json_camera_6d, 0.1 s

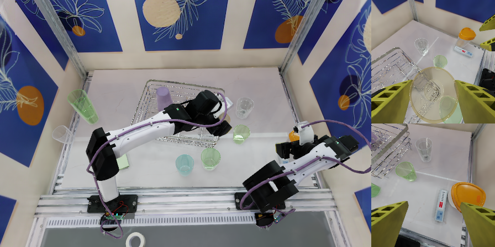R 414 76 859, -18 -20 96, 97 -23 13, 93. L 139 -17 845, 66 0 76, 54 70 -47, 72. Camera 950, -1 -52 -85
{"right": {"position": [0.414, 0.076, 0.859], "rotation": [-0.192, -0.952, -0.238, 0.965, -0.227, 0.130], "gripper": 0.093}, "left": {"position": [0.139, -0.017, 0.845], "rotation": [0.533, -0.711, -0.459, 0.535, 0.703, -0.467], "gripper": 0.072}}

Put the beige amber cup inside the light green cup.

{"right": {"position": [0.414, 0.076, 0.859], "rotation": [-0.192, -0.953, -0.236, 0.965, -0.227, 0.129], "gripper": 0.093}, "left": {"position": [0.226, -0.027, 0.854], "rotation": [0.574, -0.527, -0.627, 0.203, 0.833, -0.514], "gripper": 0.032}}
